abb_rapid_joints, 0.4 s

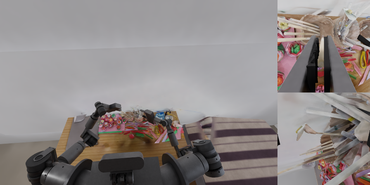R joints 112 -77 -91 -88 42 53 54, 575 -141 152, 65 66 -37, -25 -27 -93, 90. L joints 34 90 -58 -84 -32 100 -57, 572 103 251, 29 -52 -80, -9 -85 52, 5. Camera -100 -58 1285, 66 -4 -75, -7 -100 0
T_ROB_R: MoveAbsJ [112.3,-77.3,-90.9,-87.8,41.5,53.1,53.7], vmax, fine, tool0;
T_ROB_R: g_MoveTo 90.1;
T_ROB_L: MoveAbsJ [33.9,90.1,-58.4,-84.1,-31.8,99.8,-57.4], vmax, fine, tool0;
T_ROB_L: g_MoveTo 4.6;

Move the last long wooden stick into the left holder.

T_ROB_R: g_MoveTo 90.4;
T_ROB_L: MoveAbsJ [36.1,90.1,-59.5,-76.0,-33.1,93.5,-54.9], vmax, fine, tool0;
T_ROB_L: g_MoveTo 1.1;
